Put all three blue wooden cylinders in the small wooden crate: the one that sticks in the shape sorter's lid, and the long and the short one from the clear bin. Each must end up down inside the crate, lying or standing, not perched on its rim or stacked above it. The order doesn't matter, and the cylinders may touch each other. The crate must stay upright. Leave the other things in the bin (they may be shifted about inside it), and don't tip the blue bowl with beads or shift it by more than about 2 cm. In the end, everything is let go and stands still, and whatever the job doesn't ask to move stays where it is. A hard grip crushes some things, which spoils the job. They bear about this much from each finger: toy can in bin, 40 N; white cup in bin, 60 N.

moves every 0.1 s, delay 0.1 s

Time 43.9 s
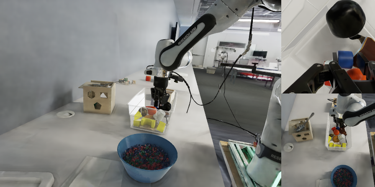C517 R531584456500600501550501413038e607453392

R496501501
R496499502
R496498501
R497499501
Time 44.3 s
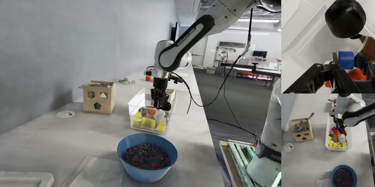C517 R530584456500600500548500412038e606453392

R499499500
hold
hold
R501500498
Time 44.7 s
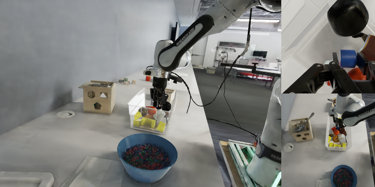C517 R530584456500600500547500412038e606453393

R501500498
R501500499
R502500499
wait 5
R501499500500500500462
R501500500500500500462
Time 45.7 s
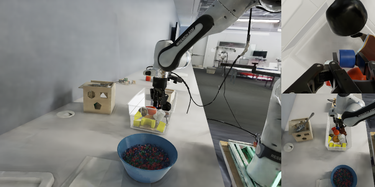C517 R530584456500600500548500412037e606453393

R501500500500500500464
R501500500500500500473
R501500500500500500475
R501500500500500500475
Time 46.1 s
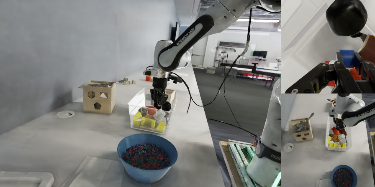C517 R530584456500600500548500412025e606453392

R501483500500500500475
R501466500
R501443502
R501426503
R505417510501505501490
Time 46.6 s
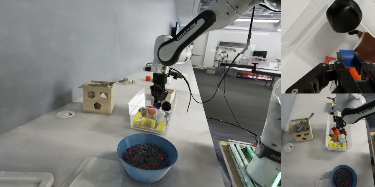C517 R529576456501600499547499412025e609452391

R510417516501510500490
R515435527502515499490
R518454536502517498490
R517472538502517498490
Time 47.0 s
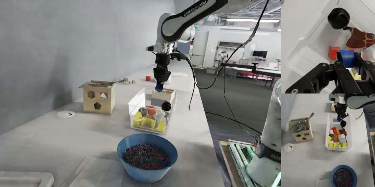C517 R531553460499600498538499408025e617449386

R518487543501518497490
R517495546501518497490
R515499546501517497490
R514505548501517497490
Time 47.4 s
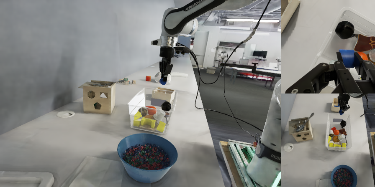C517 R537547470500600499520499402025e618449388

R513509549501518497490
R513511550501518497490
R513514550500518497490
R513517550500518497490
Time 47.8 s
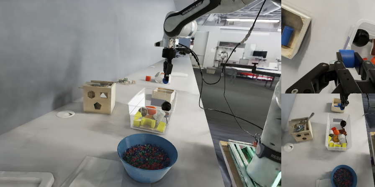C517 R542549483501600499502499400025e614451393

R512518549500518498490
R511520549500518498490
R510521549500518499490
R509521548500518499490
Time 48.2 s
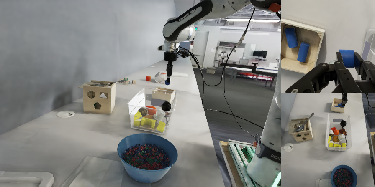C517 R548554496503600499484499401025e609454400

R505516539500514499490
R504515536501512499490
R503512532501511499490
R503511530501510499490
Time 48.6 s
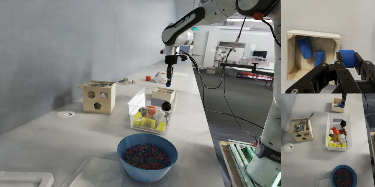C517 R552559506504600498469499405025e604458406

R503510527501509500490
R503508524501507500490
R502506519501505500490
R501505517501504500490
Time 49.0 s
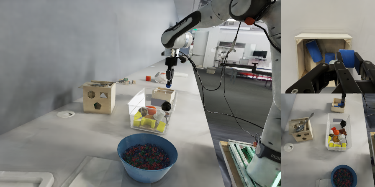C517 R553562512504600498462499408025e602461410

R500504515501504500490
R500504515500504500490
R501504516500504499490
R501505516500504499490
